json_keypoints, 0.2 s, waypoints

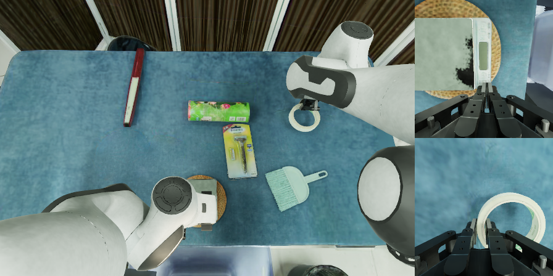R 653 -285 64, -1 0 -100, -99 -11 1, 12. L 249 73 39, -3 2 -100, -99 -11 3, 1. Camera 183 3 829, 38 3 -92, 10 -99 1
{"right": {"points": [654.1, -285.6, 184.0, 669.3, -283.4, 63.9, 637.7, -286.8, 64.1]}, "left": {"points": [252.4, 70.4, 158.5, 238.0, 71.6, 38.9, 259.2, 73.8, 38.3]}}

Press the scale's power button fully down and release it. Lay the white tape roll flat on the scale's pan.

{"right": {"points": [635.8, -265.6, 185.8, 645.5, -263.8, 65.8, 625.2, -265.9, 65.9]}, "left": {"points": [250.9, 70.2, 168.4, 236.8, 70.3, 48.8, 257.0, 72.7, 48.1]}}
